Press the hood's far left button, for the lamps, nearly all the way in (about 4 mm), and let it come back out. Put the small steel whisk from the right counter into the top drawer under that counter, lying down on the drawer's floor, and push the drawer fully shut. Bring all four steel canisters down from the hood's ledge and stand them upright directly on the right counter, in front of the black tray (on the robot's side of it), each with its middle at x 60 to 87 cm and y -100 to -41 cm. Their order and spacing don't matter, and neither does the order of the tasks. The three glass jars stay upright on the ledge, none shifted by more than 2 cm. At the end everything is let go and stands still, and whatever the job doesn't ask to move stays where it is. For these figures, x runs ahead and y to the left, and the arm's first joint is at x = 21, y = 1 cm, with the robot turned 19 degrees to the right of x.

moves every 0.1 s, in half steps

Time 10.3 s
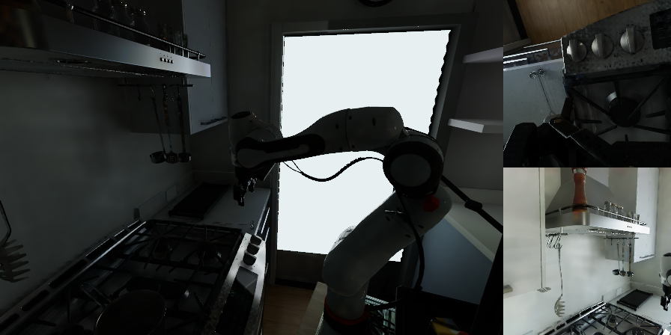C517 R491604470504596526459525412088e589538386

R511514524496508509460
R522528547491516518460
R524530556490514520460
R521528549491514518462
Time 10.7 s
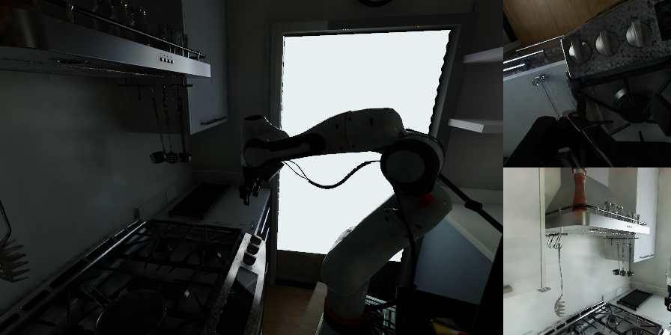C517 R495609478496598521449516416061e590538387

R517526547490516520471
R522530550491514518480
R521530552492514519490
R517528551491516521500
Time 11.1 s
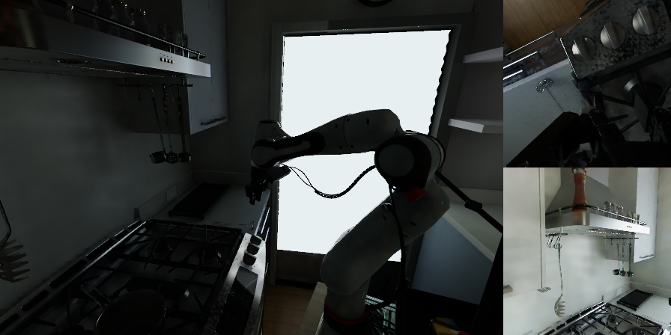C517 R500615488485598515438503422036e589538389

R520528551491516518500
R521528552491514518500
R517528551491516521500
R520526551492514519500
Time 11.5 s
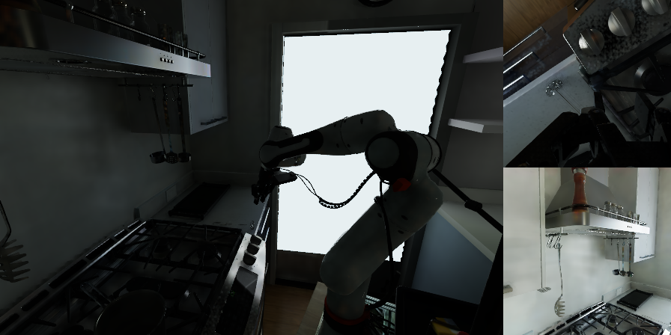C517 R505620499473596511429489430036e588537393

R521530552491514518500
R517526551490516520500
R518526552492514519500
R520528554492514519500
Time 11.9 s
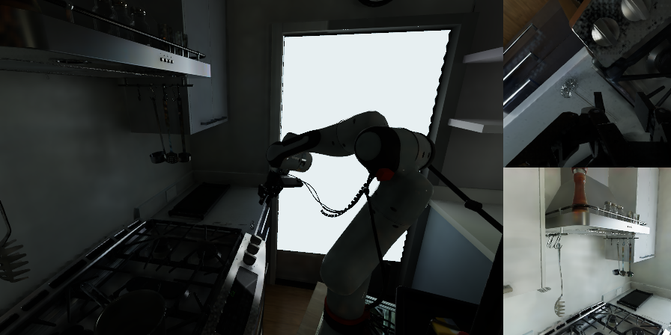C517 R509626509463592509424475440036e585536400

R514526552490516520500
R518526552491514518500
R520526554492514519500
R516526553491516521500
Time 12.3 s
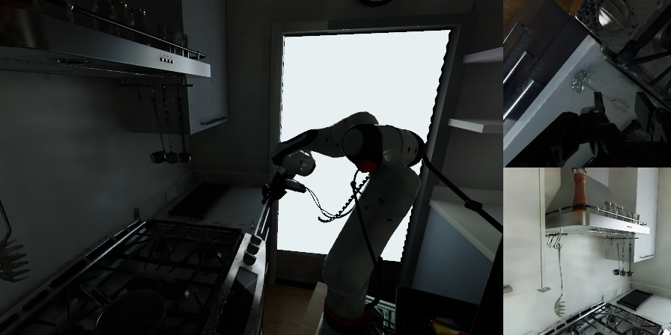C517 R513632519451587508422461451036e581536407

R520526554492514519500
R519526555491514518500
R515526555489518521500
R517526547492514519500
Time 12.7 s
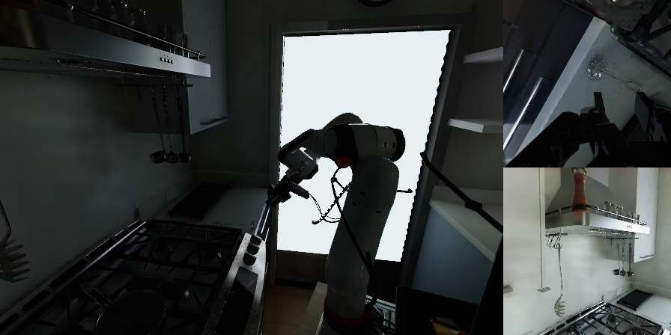C517 R518638529441580509423447464036e571536417

R513528546491516521500
R511528550488520526500
R520538558489522528500
R517538554489522528500
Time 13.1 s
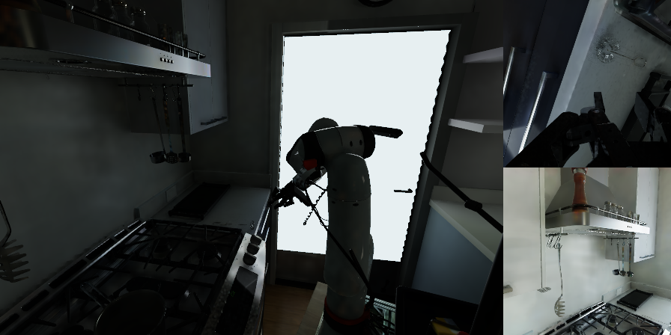C517 R521644539429570512430432481036e556540428

R511538550488522526500
R513540554489520524500
R512548555492512516500
R509552553495504508500
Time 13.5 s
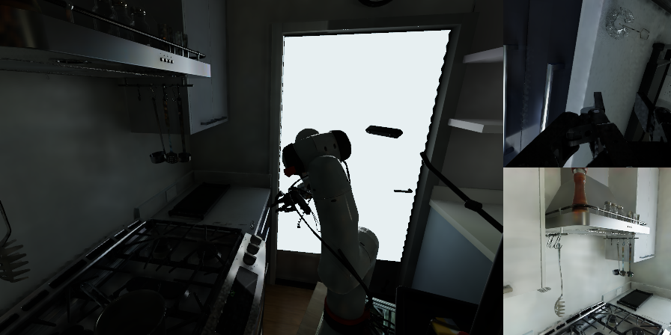C517 R524654549422560516438421495036e547549442

R506550549497502505500
R506550547496504507500
R505554544495506508500
R505556544495504508500
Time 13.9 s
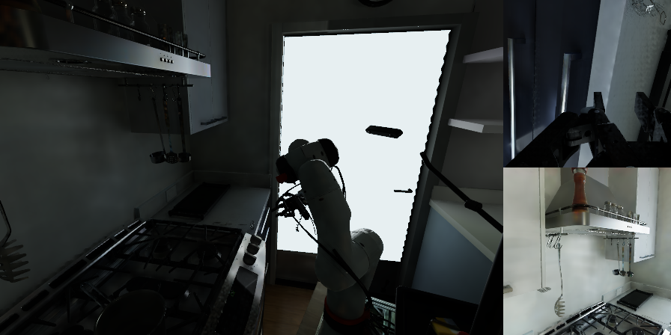C517 R525665558420557516442419500036e543560454

R501558543495504508500
R499558538495506508500
R497554534495506508500
R498532522497504505500
